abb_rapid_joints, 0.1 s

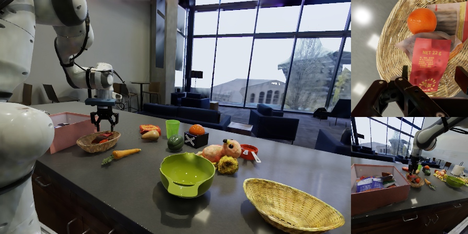R joints 14 16 12 -115 -3 127 -2, 519 250 81, -7 -3 -100, -48 88 1, 68. Camera -127 -444 382, 89 39 -23, 41 -91 4
MoveAbsJ [14.4,16.2,11.7,-115.5,-3.0,127.3,-1.6], vmax, fine, tool0;
g_MoveTo 68.5;

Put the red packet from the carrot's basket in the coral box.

MoveAbsJ [15.0,17.7,11.3,-114.8,-3.7,127.6,1.5], vmax, fine, tool0;
g_MoveTo 67.8;
